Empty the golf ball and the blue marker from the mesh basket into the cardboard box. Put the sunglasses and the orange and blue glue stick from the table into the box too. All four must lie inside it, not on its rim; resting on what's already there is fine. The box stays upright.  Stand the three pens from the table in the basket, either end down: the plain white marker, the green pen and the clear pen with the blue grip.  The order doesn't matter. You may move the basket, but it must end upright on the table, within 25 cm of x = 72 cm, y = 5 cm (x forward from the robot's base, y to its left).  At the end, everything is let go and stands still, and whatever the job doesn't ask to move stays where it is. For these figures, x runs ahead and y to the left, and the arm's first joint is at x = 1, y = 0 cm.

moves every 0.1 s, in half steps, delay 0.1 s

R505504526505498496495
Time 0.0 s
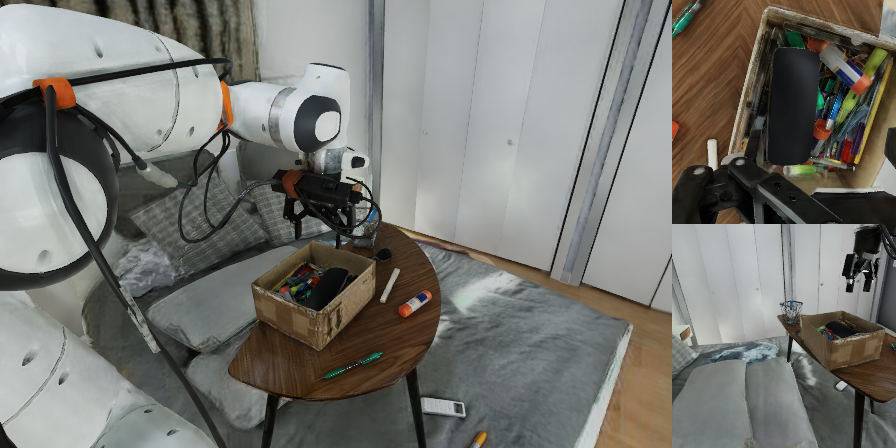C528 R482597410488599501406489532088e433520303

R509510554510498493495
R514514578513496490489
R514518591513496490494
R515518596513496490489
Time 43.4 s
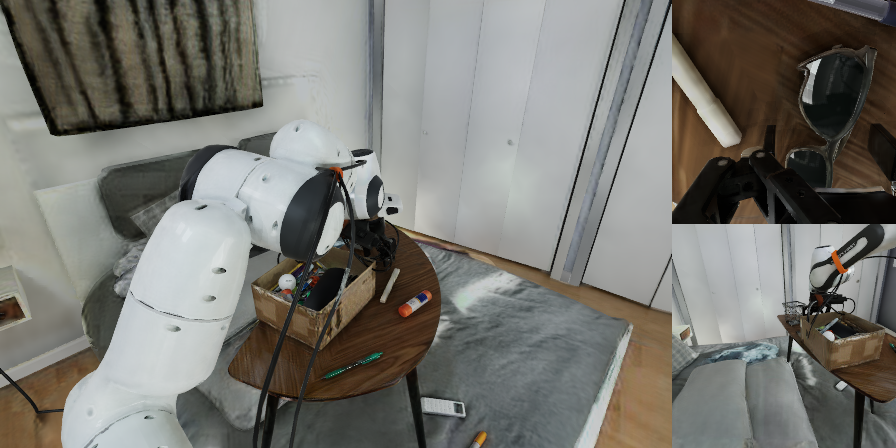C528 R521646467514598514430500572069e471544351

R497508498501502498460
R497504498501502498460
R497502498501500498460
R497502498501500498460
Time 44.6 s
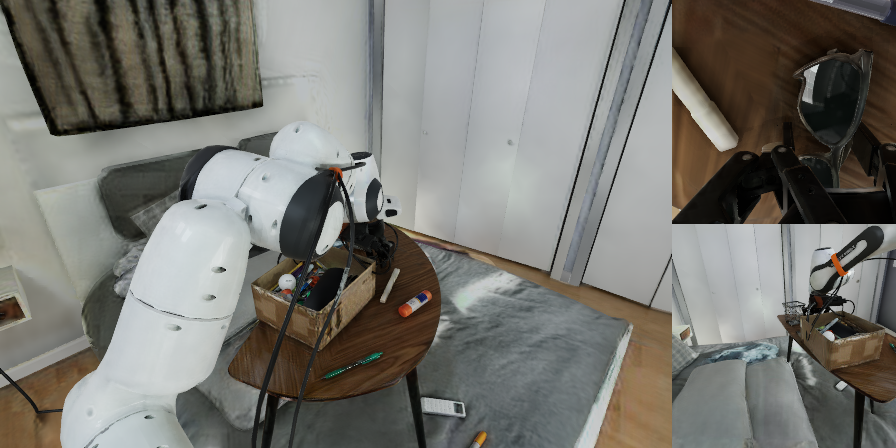C528 R521647468515598515431500572047e471544352

R498502496
R498502496
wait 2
R499484494
R502466491
R500424480500494500490
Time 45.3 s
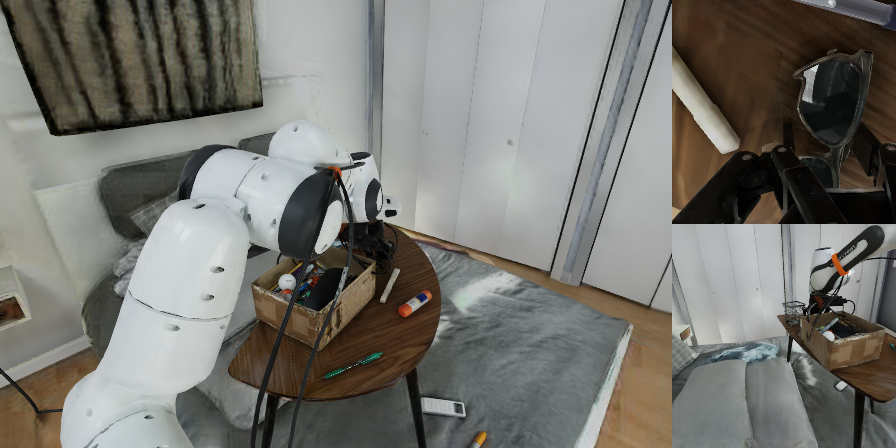C528 R521647467515598515430500572047e470544351

R497380470500488500490
R490350460500484503490
R482336451500480503490
R471348446501480506490
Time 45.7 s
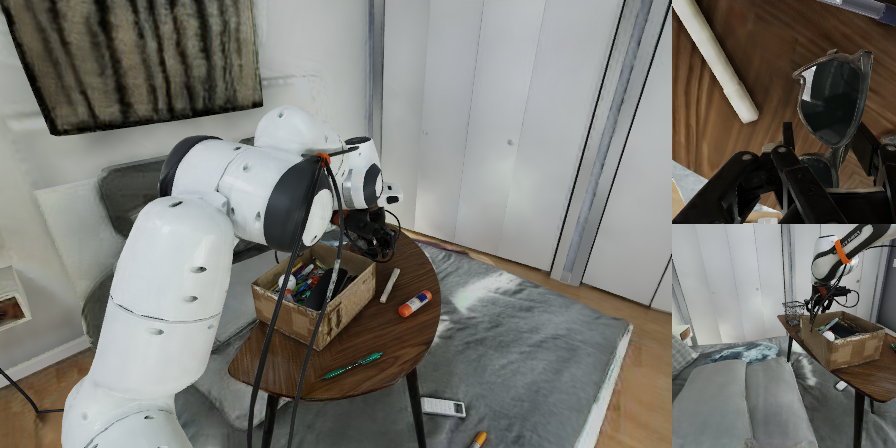C528 R522637465516598514429501570047e467540348

R462368441501480506490
R452400437501482506490
R448422433499482504490
R440448427500486503490
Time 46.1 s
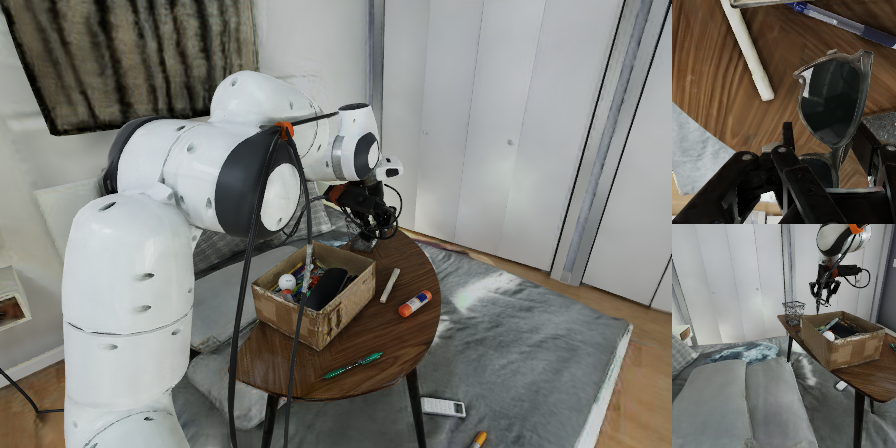C528 R518616456515598516424501565047e458530338

R434462425500488503490
R429476422502490504490
R429482422503490502490
R432492424504490501490
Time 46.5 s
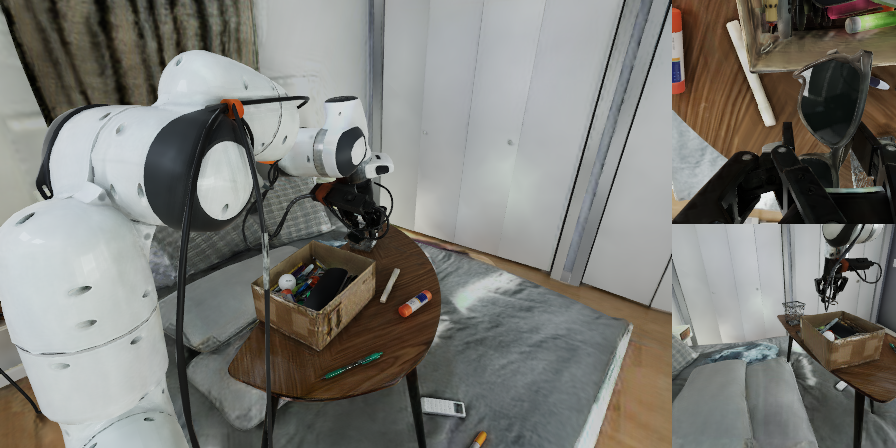C528 R509612445513598514422501562047e448525329

R437498428506490499490
R440510430506490499490
R445516434506490499490
R462510454506492499490
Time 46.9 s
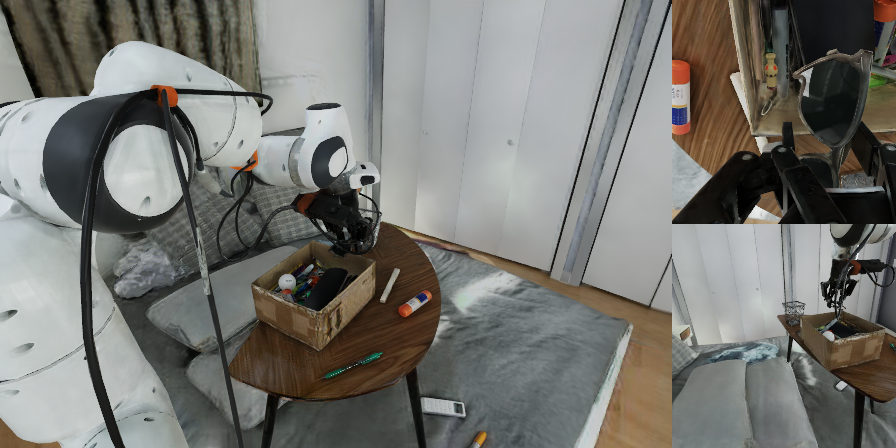C528 R500614434512598514421501561047e437521321

R468510463507490498490
R469508474508490499490
R470510480507490500490
R472506484507490500490
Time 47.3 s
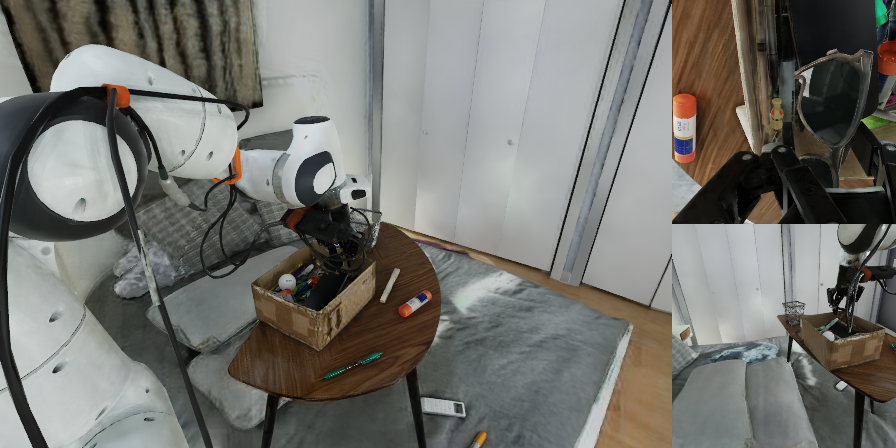C528 R495619426512598514420502560047e431520316

R479506494507492500490
R483504502507492500490
R488504509507492500490
R490502513507492500490
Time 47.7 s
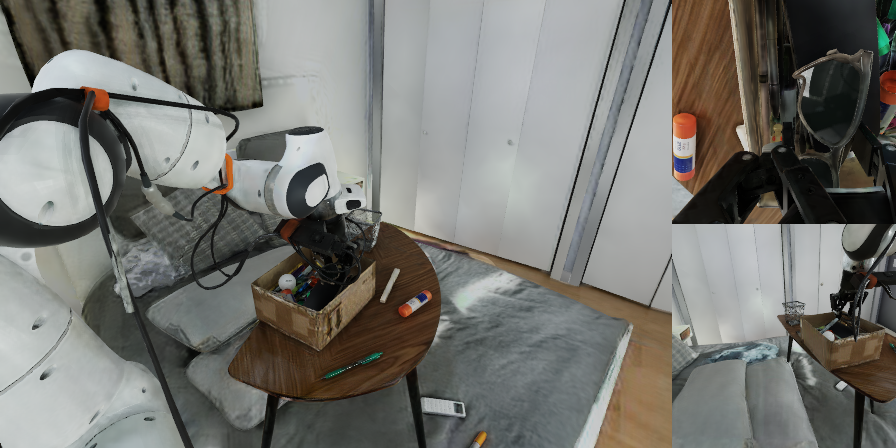C528 R493622422512598514419502559047e428520314

R490502513507492500490
R489502514506492502490
R491500516506492502490
R492494517506492502490
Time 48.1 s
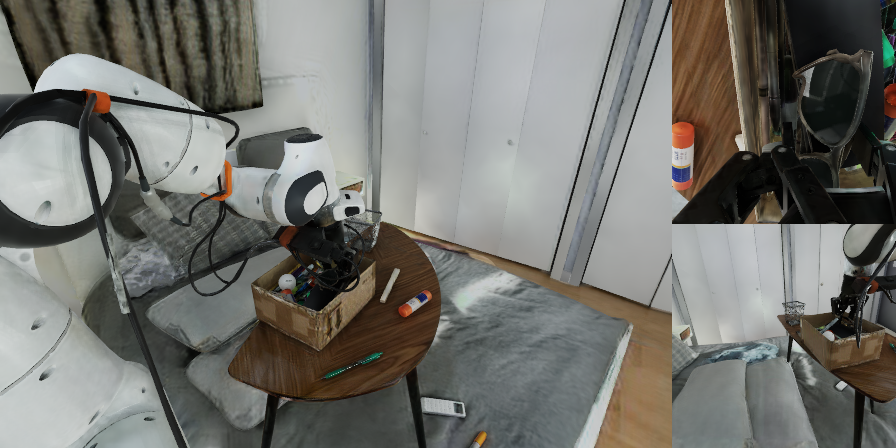C528 R492625421512598514419502559047e428520313

R494488521507492500490
R496484522507492500490
R496484522507494500490
R494484521506494502490
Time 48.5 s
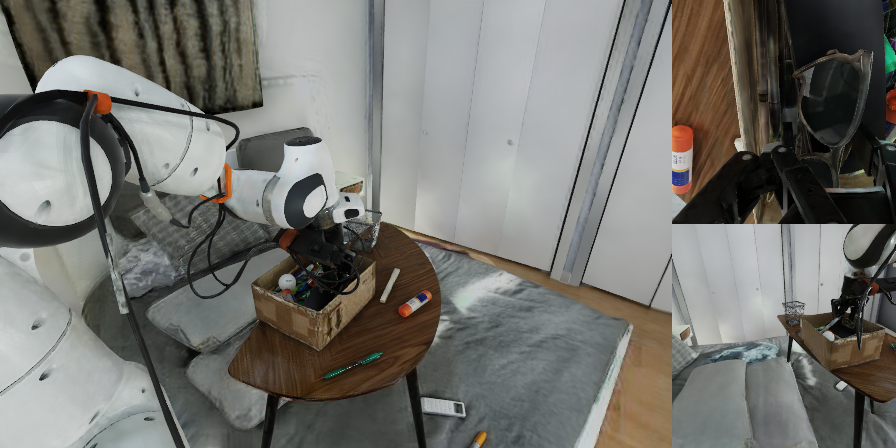C528 R492626420512598514419502558047e428520313

R496486519504494501490
R496488515
R499492512
R500496507
